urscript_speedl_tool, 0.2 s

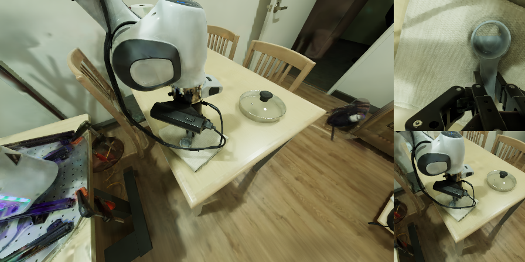R -20 369 288, 1 100 1, -92 0 39, 19. Camera 405, 0 78 62, 100 0 0

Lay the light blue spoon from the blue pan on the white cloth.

speedl(in_tool([0.000, 0.000, 0.000, 0.00, 0.00, 0.00]), a=5)
rq_move(255)
